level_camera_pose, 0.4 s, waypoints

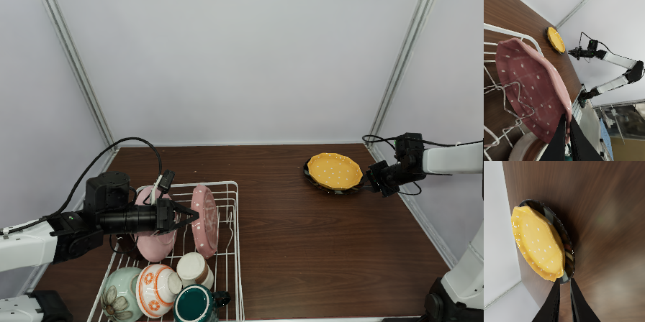R 398 584 589, -30 80 53, 35 60 -72, 14. L -119 467 369, 89 33 31, 44 -80 -41, 5. Camera 657, -1 63 77, 100 1 0
R600646397470580553535560428014 L470617342589533531544420459005

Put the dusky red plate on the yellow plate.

R600645398470579553535561429013 L469611341592524530535416458000
